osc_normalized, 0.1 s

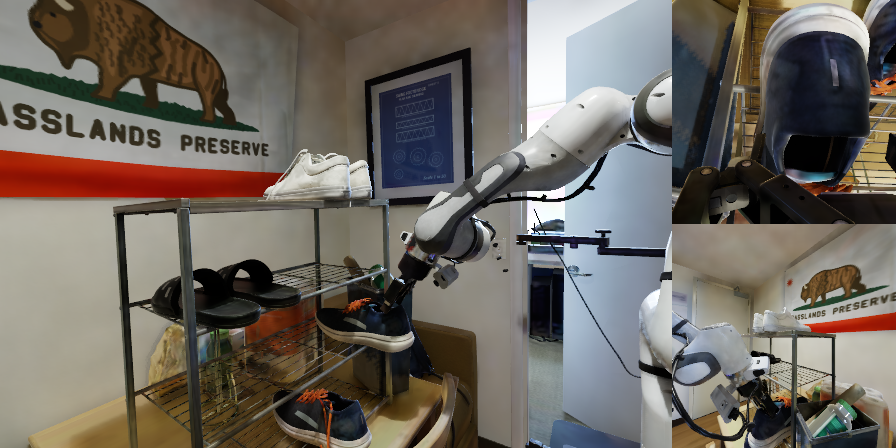R 550 -87 334, 49 5 -87, -8 100 1, 88. Camera 141 700 608, 60 -80 -5, -80 -60 -3

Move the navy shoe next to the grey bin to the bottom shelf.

[0.014, 0.001, -0.032, 0.000, 0.000, 0.000, -1.00]
